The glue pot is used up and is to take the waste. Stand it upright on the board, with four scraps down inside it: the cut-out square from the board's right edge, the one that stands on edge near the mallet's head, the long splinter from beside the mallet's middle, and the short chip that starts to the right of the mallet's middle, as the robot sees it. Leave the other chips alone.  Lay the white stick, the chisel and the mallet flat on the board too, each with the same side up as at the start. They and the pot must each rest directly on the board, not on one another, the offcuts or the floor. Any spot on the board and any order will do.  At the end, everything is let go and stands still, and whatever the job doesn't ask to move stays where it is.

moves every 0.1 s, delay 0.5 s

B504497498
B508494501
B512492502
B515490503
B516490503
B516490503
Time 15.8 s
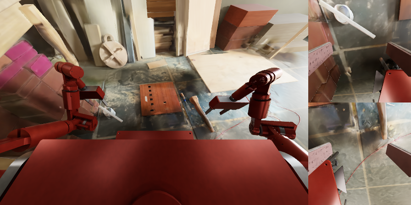C558 R598639311500600500600500498094e626611276 L394639328500600498600500500094e390612287 E500558

B515490503
B515490504
B515489504
B515489504
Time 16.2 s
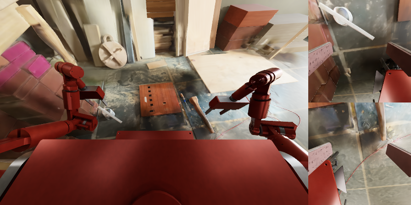C558 R600640309500600500600500498094e629612275 L397640327500600498600500499094e393613286 E500558

B515489504
B515490504
B515490504
B515490504
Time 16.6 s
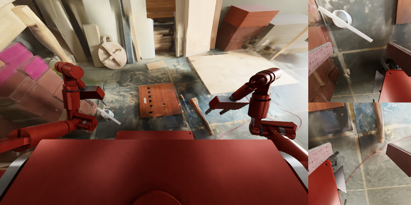C558 R605641314500600500600500499094e634613280 L401641331500600498600500500094e397614290 E500558

B516490504
B516490504
B516489504
B515489504
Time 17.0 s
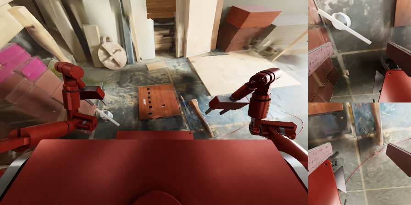C558 R603640316500600500600500499094e632612281 L399640332500600498600500500094e396613291 E500558

B515489504
B515490504
B515490504
B515490503
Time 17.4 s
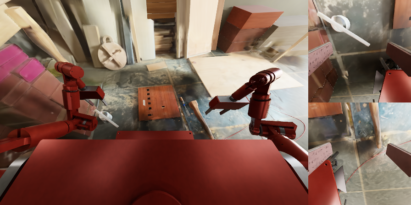C558 R603642315500600500600500498094e632614280 L399642332500600498600500500094e395615291 E500558

B515490503
B515489504
B515489504
B516489504
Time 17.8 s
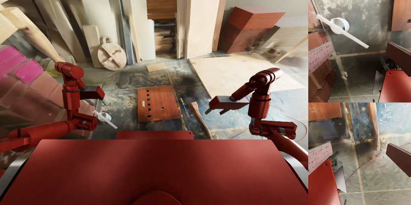C558 R599637312500600500600500497094e627609278 L395637332500600498600500499094e391610291 E500558

B516490504
B516490504
B515490504
B515490503
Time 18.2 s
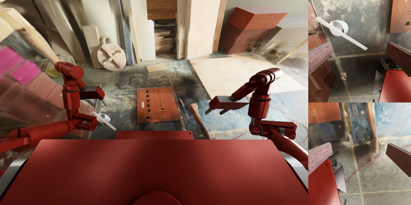C557 R604639315500600500600500498094e632611280 L400639333500600498600500500094e396612292 E500558

B515490503
B515490504
B515489504
B515489504
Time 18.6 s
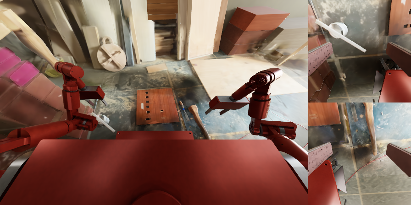C557 R606637317500600500600500498094e635609282 L402636334500600498600500500094e398610293 E500558

B515489504
B515490504
B515490504
B515490504
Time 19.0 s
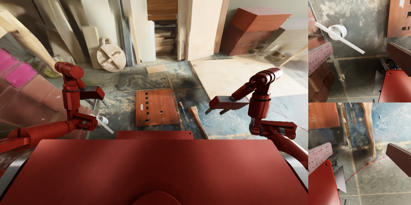C557 R601632316500600500600500499094e630604281 L397632331500600498600500501094e394605290 E500558

B515490504
B516489503
B516489503
B516489504
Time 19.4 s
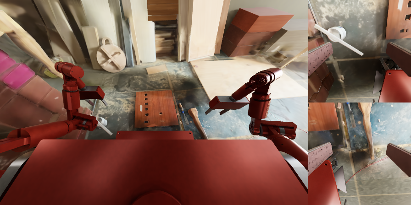C558 R604639320500600500600500498094e632611286 L400639338500600498600500500094e396612297 E500558

B515490504
B515490504
B515490504
B511492503
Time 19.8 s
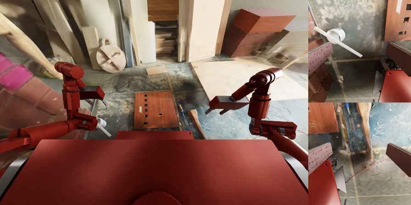C558 R604638313500600500600500498094e632610278 L400638331500600498600500500094e396611289 E500558

B507495502
hold
hold
hold
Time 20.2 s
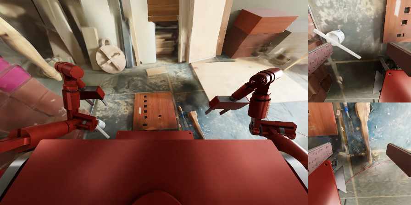C558 R608640311500600500600500498094e636612276 L404640329500600498600500500094e400613288 E500558

hold
L500504500500498500500e500503497
L499518499501492499500e499511487
L497536497502485498500e498521474
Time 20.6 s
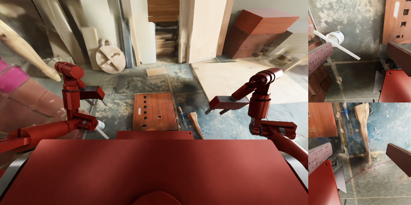C558 R604641312500600500600500499094e633613277 L400641328500600498600500500094e397614287 E500558

L492551493502479498500e498528462
L486560488503474499500e497531451
L478566481504471500500e497530442
L470566475504471502500e497527436
L464561467504472505500e496520435
L460555461504474507500e497515434
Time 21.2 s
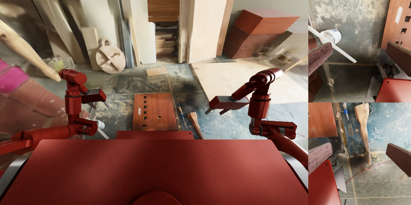C558 R604641312500600500600500499094e633613277 L399652328502600500599498516094e396620279 E500558

L460544461504478507500e497508440
L464533463504483507500e497503448
L471523470503488506500e498500460
L483513481502493504500e499499477
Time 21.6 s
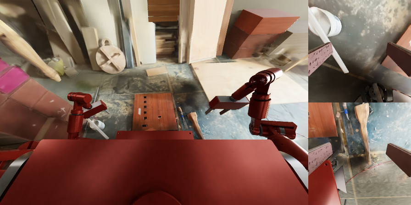C558 R604641312500600500600500499094e633613277 L389679320499600508582496557094e395632255 E500558

L494504493e500499492
hold
hold
hold
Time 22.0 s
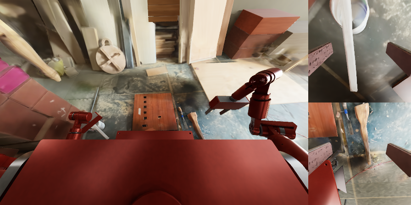C558 R604641312500600500600500499094e633613277 L373697304486598512561499579094e394636232 E500558

hold
L500506500500500500460
L500511500500500500460
L500511500500501500467
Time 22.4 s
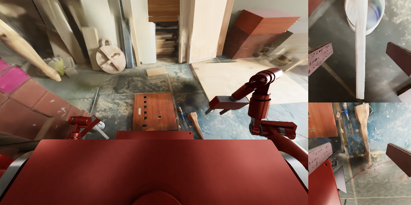C558 R604641312500600500600500499094e633613277 L370699301483598512558500582094e394635227 E500558

L501510500500501500486
L501509500500500499494
L500508500
L500508500e507501501
L500506500e508501502
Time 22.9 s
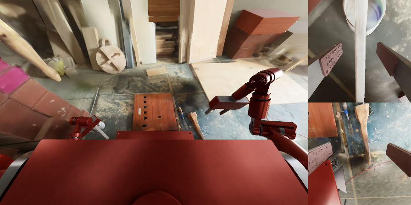C558 R604641312500600500600500499094e633613277 L369702301483598513558500582056e394635226 E500558

L501506500
L500505500
L500504500
L500502500500500500460
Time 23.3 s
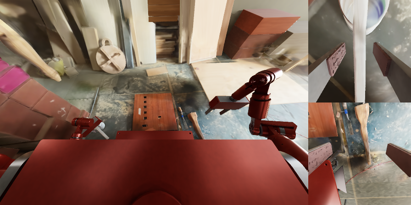C558 R604641312500600500600500499094e633613277 L370706301483598512558500581047e394635226 E500558

L500500500500500500460
L500499500500500500470
L500499500500500500477
L500500500500500500477
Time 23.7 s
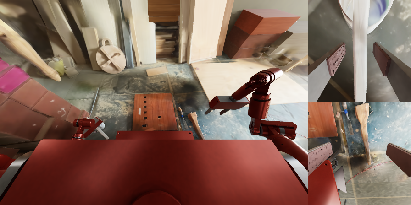C558 R604641312500600500600500499094e633613277 L370708301484598512558499581047e396636226 E500558

L500500500500500500477
L500493500
L500488500
L500487500
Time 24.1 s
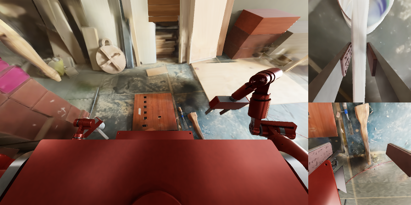C558 R604641312500600500600500499094e633613277 L370709301484598512558499581024e396636226 E500558

L500490500
L500496501
hold
hold
hold
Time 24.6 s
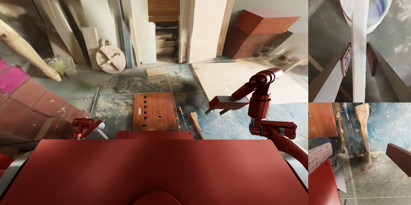C558 R604641312500600500600500499094e633613277 L370706301483598512558499582024e396636226 E500558

L517496515499506500490e504501513
L553485548499518499490e514502542
L574471570500526499490e521499561
L558469558502521501490e517496550
L523484525502508501490e507497521
L504497504
